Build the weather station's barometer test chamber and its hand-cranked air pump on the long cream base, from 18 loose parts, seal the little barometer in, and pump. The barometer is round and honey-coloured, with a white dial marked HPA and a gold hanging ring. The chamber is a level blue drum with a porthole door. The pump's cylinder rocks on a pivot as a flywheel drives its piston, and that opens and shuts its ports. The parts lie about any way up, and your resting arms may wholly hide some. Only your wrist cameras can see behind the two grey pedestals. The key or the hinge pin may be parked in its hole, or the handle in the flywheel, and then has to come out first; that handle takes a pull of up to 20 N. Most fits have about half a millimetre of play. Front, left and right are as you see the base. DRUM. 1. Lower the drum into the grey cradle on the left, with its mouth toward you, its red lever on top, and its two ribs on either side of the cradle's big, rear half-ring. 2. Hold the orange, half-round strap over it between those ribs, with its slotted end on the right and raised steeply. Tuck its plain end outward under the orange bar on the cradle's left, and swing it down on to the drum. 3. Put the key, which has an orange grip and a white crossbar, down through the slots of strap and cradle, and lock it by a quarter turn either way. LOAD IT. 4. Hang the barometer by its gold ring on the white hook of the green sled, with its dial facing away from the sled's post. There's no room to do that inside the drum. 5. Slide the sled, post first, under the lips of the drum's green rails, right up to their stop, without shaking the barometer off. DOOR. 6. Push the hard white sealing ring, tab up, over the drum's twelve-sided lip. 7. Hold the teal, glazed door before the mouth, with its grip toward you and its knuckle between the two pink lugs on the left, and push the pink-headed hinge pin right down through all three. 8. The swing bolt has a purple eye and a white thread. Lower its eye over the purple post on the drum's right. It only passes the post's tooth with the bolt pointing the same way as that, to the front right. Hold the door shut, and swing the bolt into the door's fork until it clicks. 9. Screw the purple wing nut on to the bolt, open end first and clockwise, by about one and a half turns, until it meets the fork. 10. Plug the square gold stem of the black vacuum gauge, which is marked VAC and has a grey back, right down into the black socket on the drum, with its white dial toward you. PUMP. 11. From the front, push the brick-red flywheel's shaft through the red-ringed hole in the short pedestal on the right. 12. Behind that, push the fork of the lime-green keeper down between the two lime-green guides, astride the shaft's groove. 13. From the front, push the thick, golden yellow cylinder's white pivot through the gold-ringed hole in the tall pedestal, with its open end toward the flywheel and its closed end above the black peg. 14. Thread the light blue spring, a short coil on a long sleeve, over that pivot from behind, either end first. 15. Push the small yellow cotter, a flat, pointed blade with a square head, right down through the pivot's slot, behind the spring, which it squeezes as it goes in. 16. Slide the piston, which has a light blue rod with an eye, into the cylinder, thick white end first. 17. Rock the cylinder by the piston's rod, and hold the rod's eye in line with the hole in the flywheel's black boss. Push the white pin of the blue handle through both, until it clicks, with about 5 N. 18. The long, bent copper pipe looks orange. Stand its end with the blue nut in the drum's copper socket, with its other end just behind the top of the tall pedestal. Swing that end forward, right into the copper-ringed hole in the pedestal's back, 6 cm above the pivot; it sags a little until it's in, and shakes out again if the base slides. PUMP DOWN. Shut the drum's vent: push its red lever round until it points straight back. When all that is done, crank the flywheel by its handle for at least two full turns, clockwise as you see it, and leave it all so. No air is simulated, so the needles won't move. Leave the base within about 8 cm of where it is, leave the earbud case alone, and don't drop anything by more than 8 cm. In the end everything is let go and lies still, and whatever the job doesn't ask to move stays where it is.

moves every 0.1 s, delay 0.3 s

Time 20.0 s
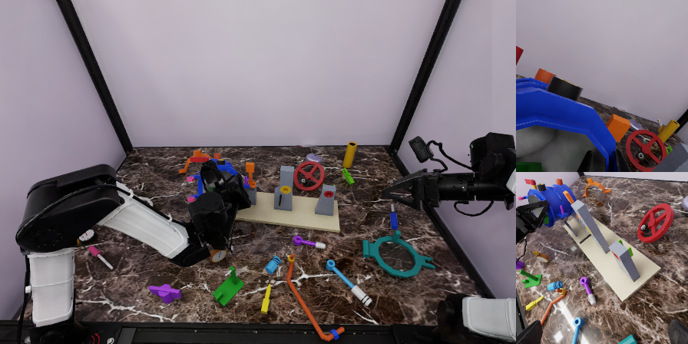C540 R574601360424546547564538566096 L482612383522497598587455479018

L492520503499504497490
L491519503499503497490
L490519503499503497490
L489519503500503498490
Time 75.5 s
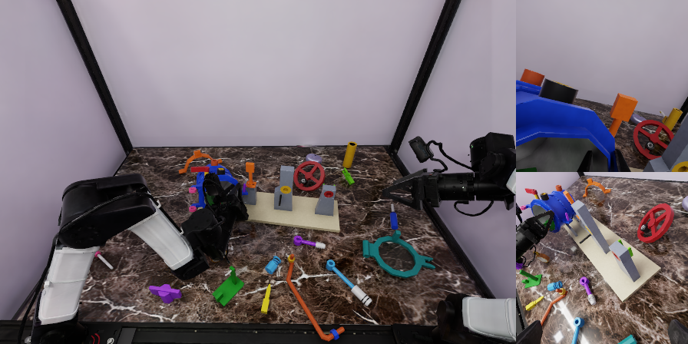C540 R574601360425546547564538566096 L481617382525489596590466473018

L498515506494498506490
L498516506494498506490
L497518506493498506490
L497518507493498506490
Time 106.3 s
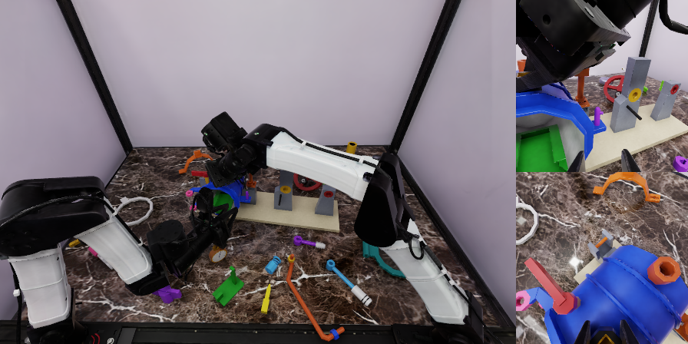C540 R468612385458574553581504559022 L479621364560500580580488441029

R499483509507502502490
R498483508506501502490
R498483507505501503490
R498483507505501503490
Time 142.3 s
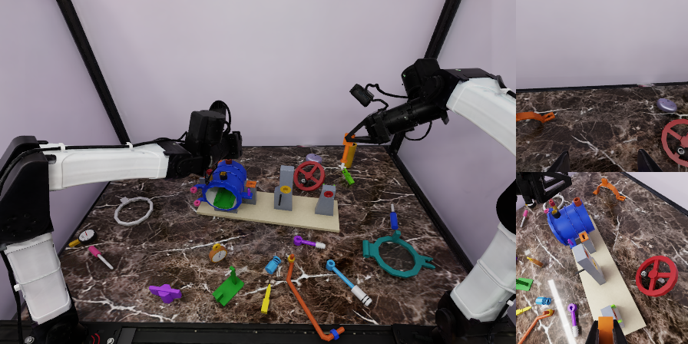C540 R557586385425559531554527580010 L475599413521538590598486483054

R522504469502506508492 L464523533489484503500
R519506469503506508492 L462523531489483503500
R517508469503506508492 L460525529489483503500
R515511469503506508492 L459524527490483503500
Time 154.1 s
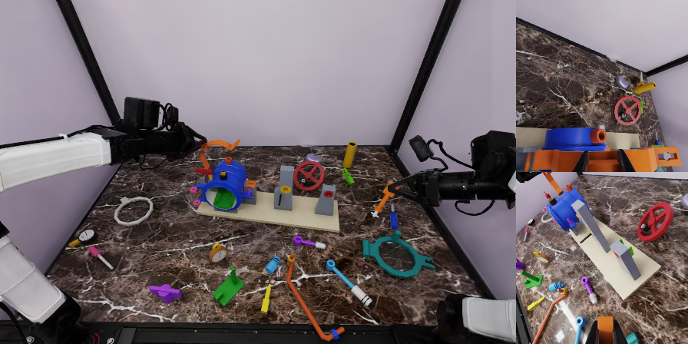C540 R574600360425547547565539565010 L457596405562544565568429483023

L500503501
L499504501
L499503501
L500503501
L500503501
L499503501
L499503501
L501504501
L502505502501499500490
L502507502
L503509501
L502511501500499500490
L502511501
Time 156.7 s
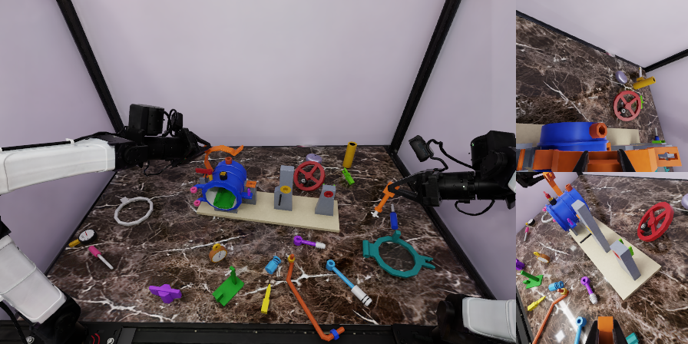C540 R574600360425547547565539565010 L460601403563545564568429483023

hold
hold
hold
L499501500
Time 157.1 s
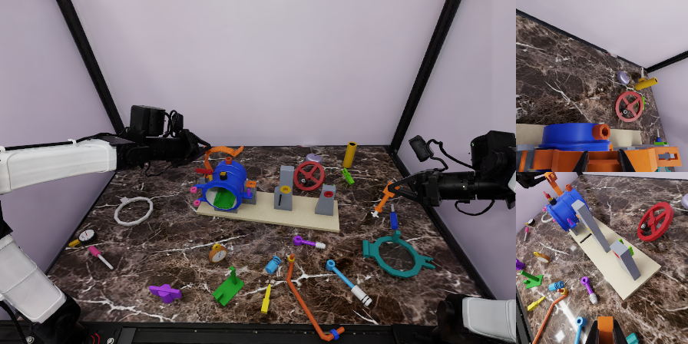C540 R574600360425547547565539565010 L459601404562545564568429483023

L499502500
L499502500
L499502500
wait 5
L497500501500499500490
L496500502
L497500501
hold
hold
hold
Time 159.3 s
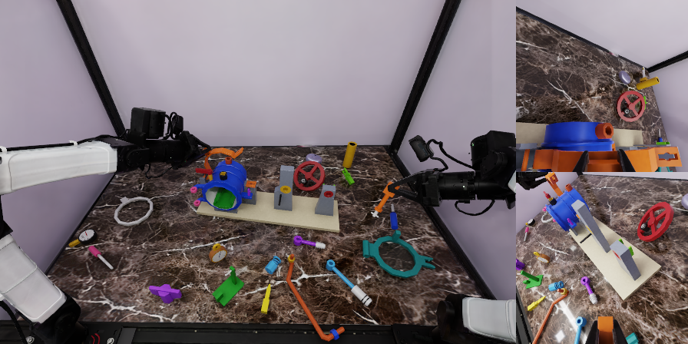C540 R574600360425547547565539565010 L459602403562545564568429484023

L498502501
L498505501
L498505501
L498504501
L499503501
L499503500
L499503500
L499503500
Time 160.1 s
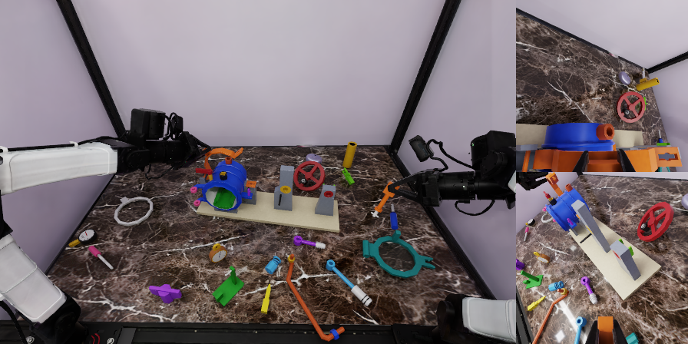C540 R574600360425547547565539565010 L459603404562544565568429483023

L499503500
L499503500
L499502500
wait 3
L500502500499499501490
L500504500499499503490
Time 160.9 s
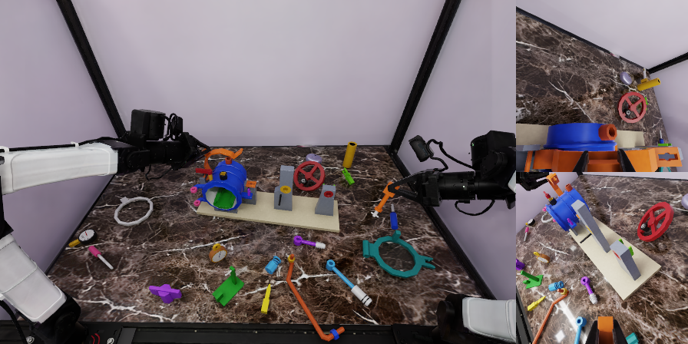C540 R574600360425547547565539565010 L459604404562545565569429484023

L500505499500499504490
L501505499500500504490
L502505499500500505490
L502506499500500505490
L502506499500500505490
L501506500500500505490
L500506500500500505490
L500506500500500505490
L500506500500500505490
L500506500500500505490
L500506500500500505490
L499506501500500504490
L498506501500500503490
L498505501
L498505501
L498505501
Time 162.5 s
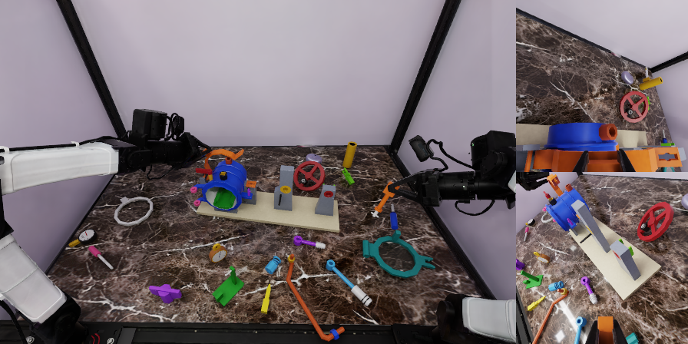C540 R574600360425547547565539565010 L459604404561546565570431483023

L498505501
L498506500499499503490
L498506500499498504490
L495508500498498504490
L493510501498498504490
L495501500498498499490
L496499498498498498490
L496500498497498498490
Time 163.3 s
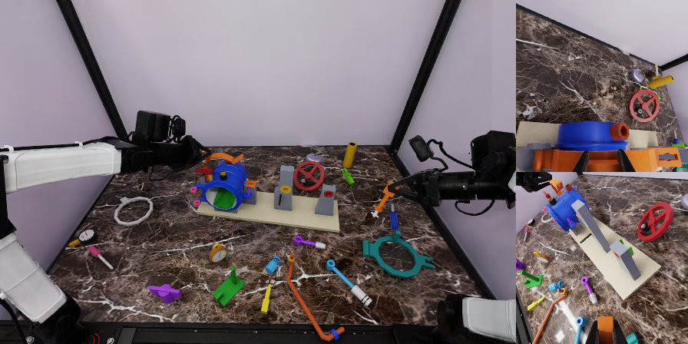C540 R574600360425547547565539565010 L458607404557550565575436484023

L495501498497498498490
L496501497497498497490
L496501495497498497490
L495500497497498497490
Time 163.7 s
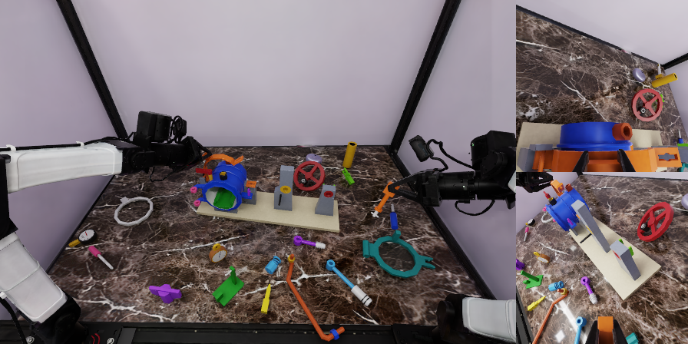C540 R574600360425547547565539565010 L459607404557550565576437483023

L494500498497498497490
L496500499497498497490
L497500499497498497490
L498501498497498497490
L498502497497498497490
L496502498497498497490
L495501498497498497490
L495501498497498497490
L495501498497498497490
L495501498497498497490
L495501498497498497490
L495501498497498497490
L496501498497498497490
L496501498497498497490
L496501498497498498490
L497501497498499498490
L498501497
L499502496
L501502496
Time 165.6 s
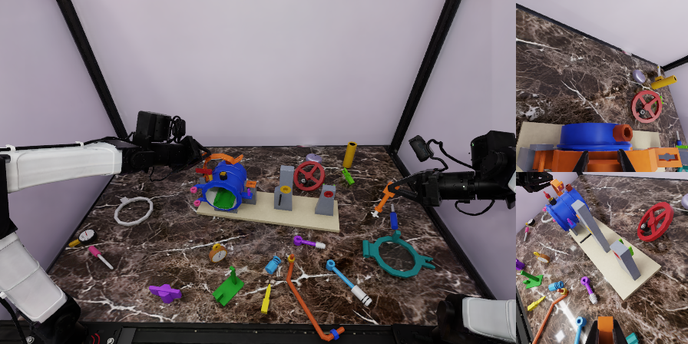C540 R574600360425547547565539565010 L458607404556550566575435486023

L502502497
L502502497
L502502497
L502502497
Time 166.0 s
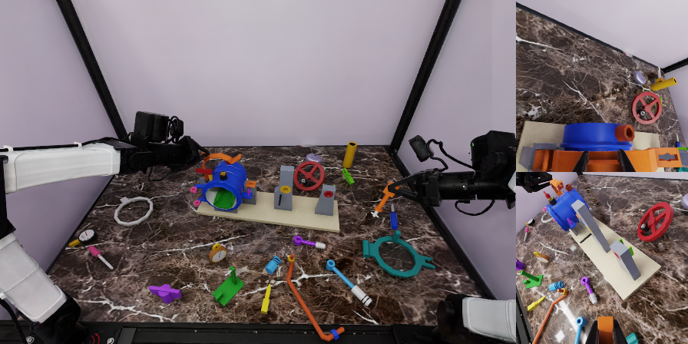C540 R574600360425547547565539565010 L457607404556550566575435486023

L502502497
L502502498
L501502498
L501502498
L501502498
L501502498
L501502498
L501502498
L501501498
L501502498
L501501498
L501501499
hold
L505497498500502500490
L510492497501503499490
L509494498501502501490
L507496499501501503490
L508496499501501505490
L508497499501501505490
L508497499501500506490
L508497500500500506490
L508497501500500506490
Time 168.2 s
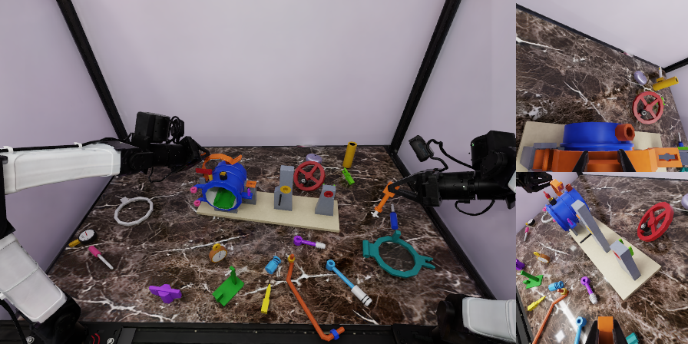C540 R574600360425547547565539565010 L458607404554551567577438485023

L508497501500501506490
L507498501501500506490
L507498501501500507490
L508498501501500508490
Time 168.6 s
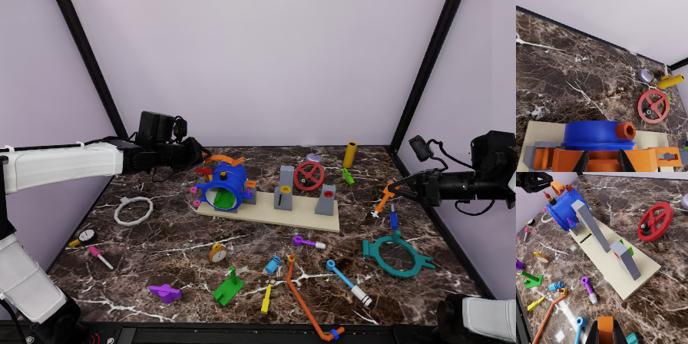C540 R574600360425547547565539565010 L459608403552553567579441485023

L508499501500500508490
L509499501500500508490
L509499500501500508490
L508499501501500508490
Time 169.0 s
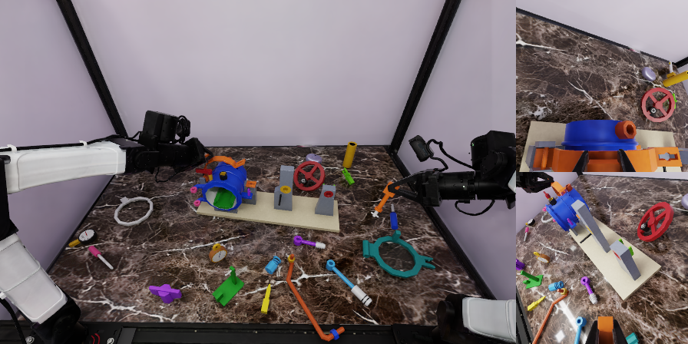C540 R574600360425547547565539565010 L460608403549555567582446484023

L508499500501500508490
L509499501501500509490
L509499501501500509490
L509500501501500509490
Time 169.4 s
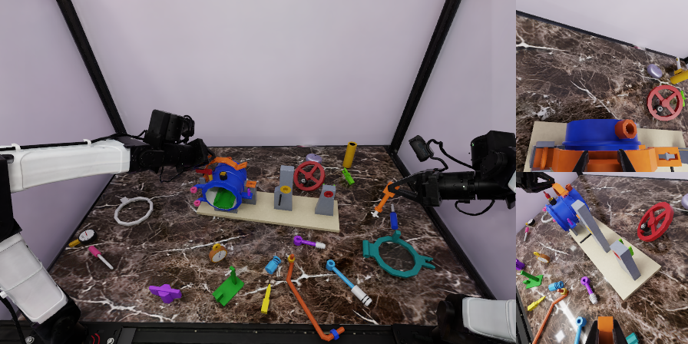C540 R574600360425547547565539565010 L461609403546557568586451483023

L509500501501500508490
L509499501501500508490
L509499501501499508490
L509499501501499508490
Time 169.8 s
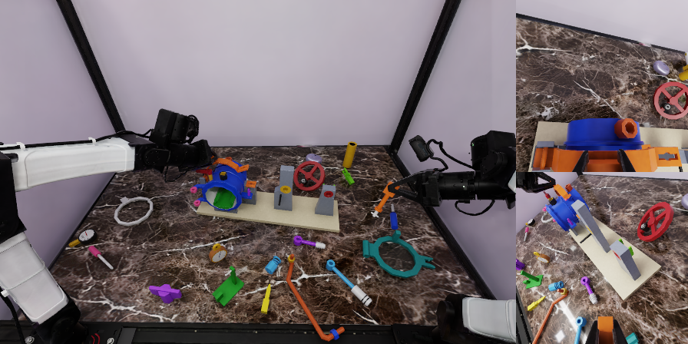C540 R574600360425547547565539565010 L463609403542560569589458482023

L509499501501499508490
L509499500501500508490
L509499500501500508490
L509498500502500508490
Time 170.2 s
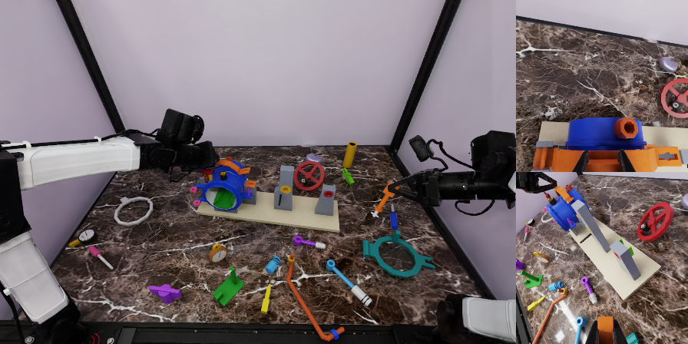C540 R574600360425547547565539565010 L464610402537562569592464482023

L509498501502499508490
L509498501502499508490
L509498501502499508490
L509498501502499508490
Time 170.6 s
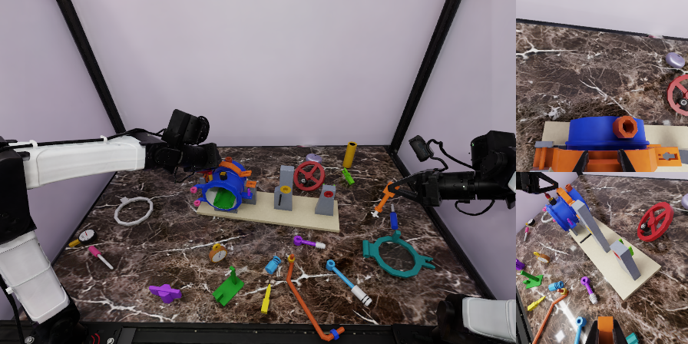C540 R574600360425547547565539565010 L465611402533563570594471481023

L509500501502500509490
L509501501502500509490
L509502501502500509490
L509503501502500510490
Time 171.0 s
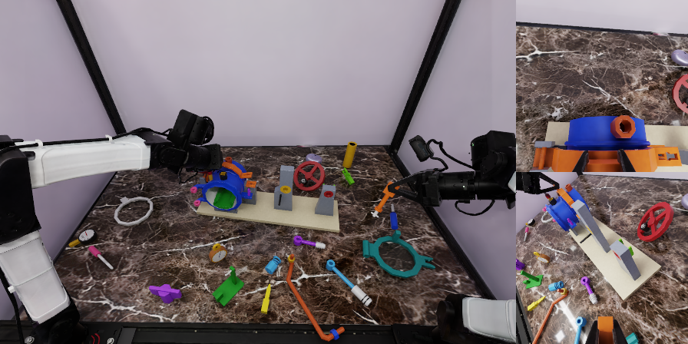C540 R574600360425547547565539565010 L466611402529565571596477482023

L509504501502500510490
L509504501502500510490
L508505501501500510490
L507506502501499510490
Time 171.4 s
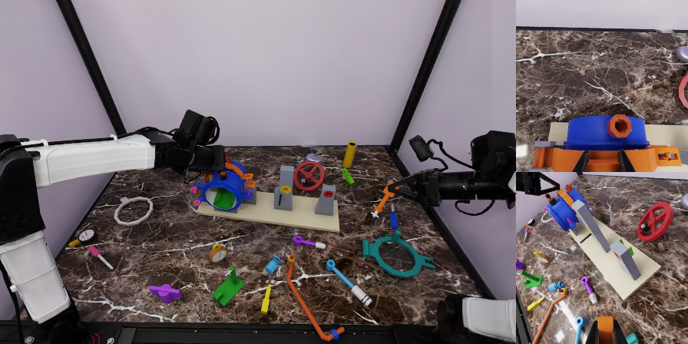C540 R574600360425547547565539565010 L468611402525565572597483481023

L506506502501499511490
L507507502502500510490
L507507502502500510490
L508507502502500510490
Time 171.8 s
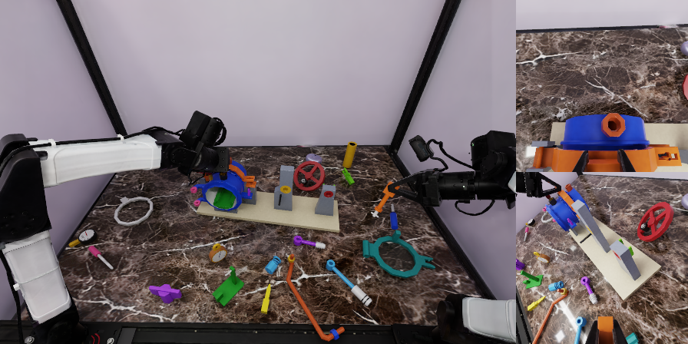C540 R574600360425547547565539565010 L470612401521566572598490481023

L509508503502500510490
L507506503501500507490
L505505504501499505490
L504504504
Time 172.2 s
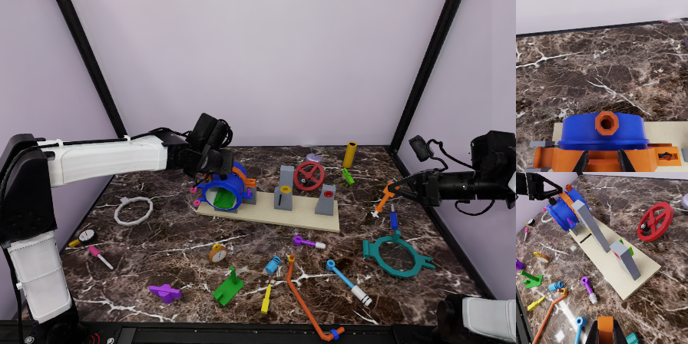C540 R574600360425547547565539565010 L471613401518566573598497479023

L504503504
L504503504
L504503504
L504503504
L503503503
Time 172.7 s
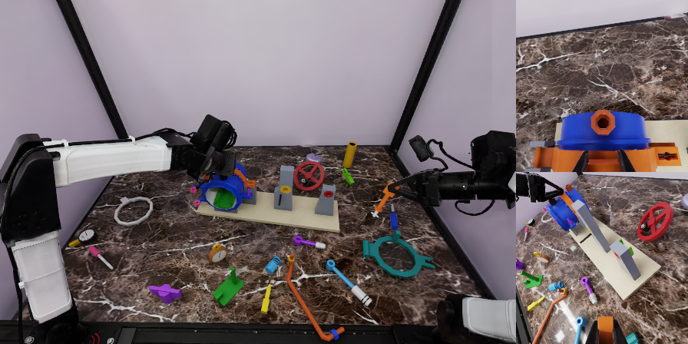C540 R574600360425547547565539565010 L471613401516566573598500479023

L502504503
L502504502
L502503502
L502503502
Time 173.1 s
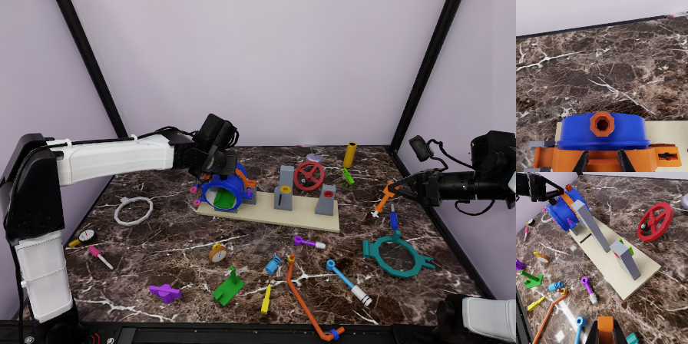C540 R574600360425547547565539565010 L472613401515567573598500481023

L502503502
L502503502
L502503502
L502503502
L502503502
L502503502
L501502501
L501501501500500500490
L500501501500500500516
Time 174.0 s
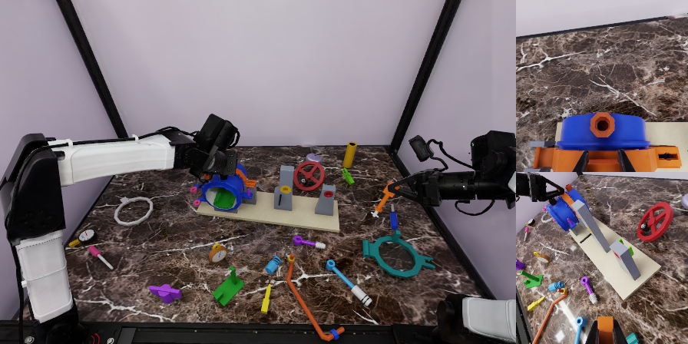C540 R574600360425547547565539565010 L472613401514567573598500481023

L501501501500500500516
L500502501500500500515
L499497502
L499497502
L500497502
L501497501
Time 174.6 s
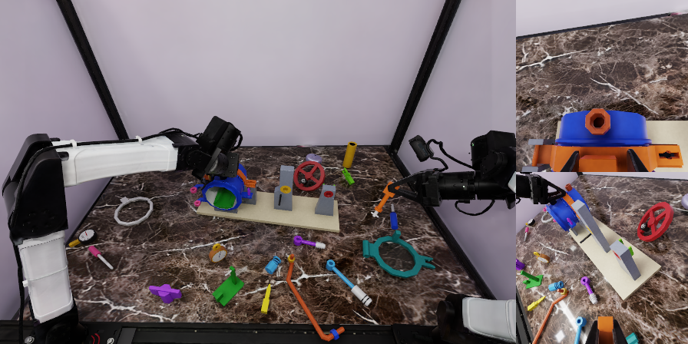C540 R574600360425547547565539565010 L472615401512567573598503482037

L499494495499501499500
L496491489
L495491489
L496486485
L495482482
L495477480501500498500
L496472479502500497500
L498471484503499495500
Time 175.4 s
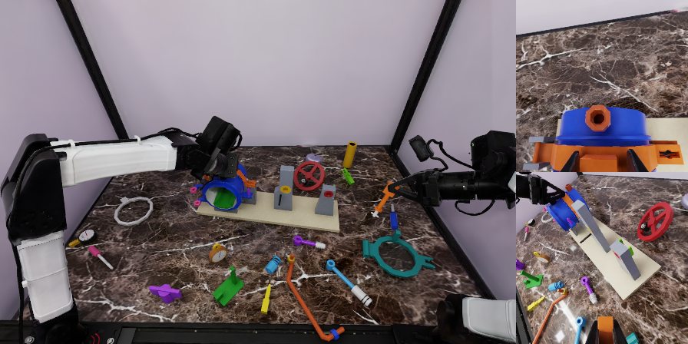C540 R574600360425547547565539565010 L471615398512569571598504480038

L501468493506498493500
L502466498507498492500
L503467501508498491500
L503466501508498491500
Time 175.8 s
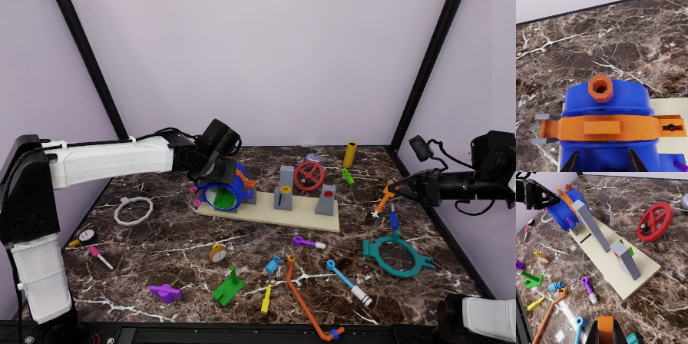C540 R574600360425547547565539565010 L470616393510573568598507479038

L503467501508498491500
L503468502508498492500
L504474502507499493500
L504485504505499496500
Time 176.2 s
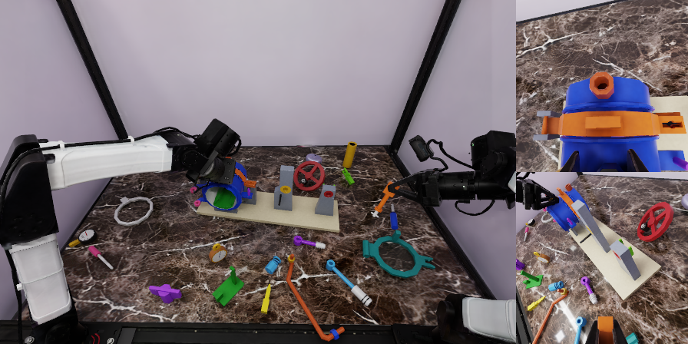C540 R574600360425547547565539565010 L469613393511572569598504480038

L504494505504499498500
L502499505
L502501504
L501503503
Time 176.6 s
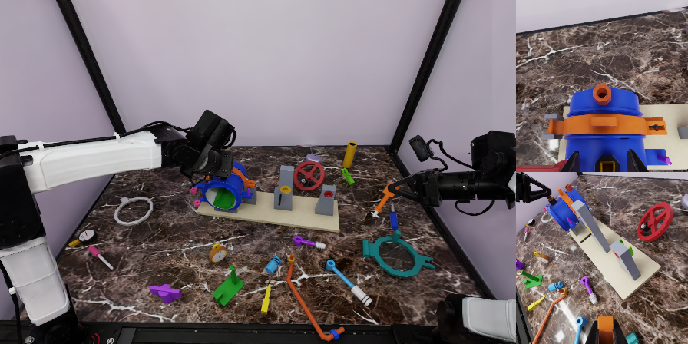C540 R574600360425547547565539565010 L470607393514568572598501480038

L501504501
L500505500
L500506500
L500506500
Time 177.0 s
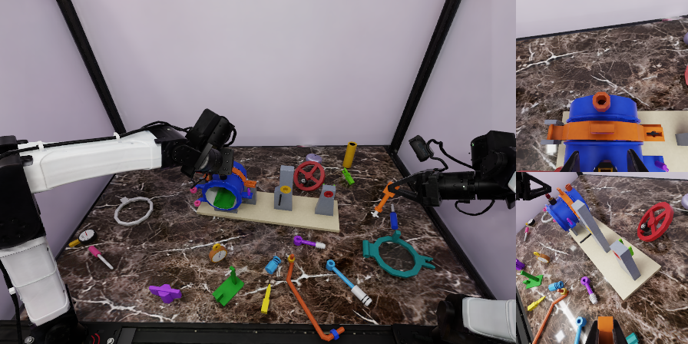C540 R574600360425547547565539565010 L471606394514566574598500481038

L500506500
L500505500
L500505500
L500505500
L500504499
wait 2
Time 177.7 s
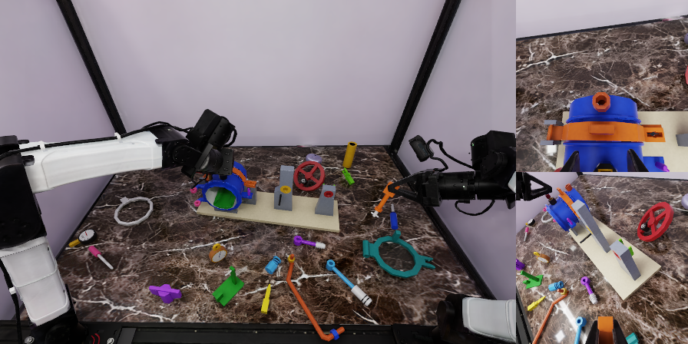C540 R574600360425547547565539565010 L471607394514566573598500481038

hold
hold
R494491509500496498492 L486495502495503501500
R489481518501493496492 L472490504491507502500
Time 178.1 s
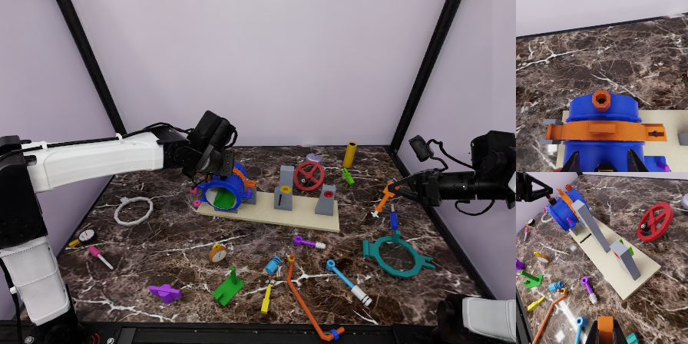C540 R574600360425547547565539565010 L470608394514567573598501481038

R485474525502491495492 L464487504488509502500
R480472527503491494492 L455480502487511500500
R479476525502491493492 L455470495488514497500
R479477525501492493492 L460466489489517495500
R477479526501492493492 L462469483490518493500
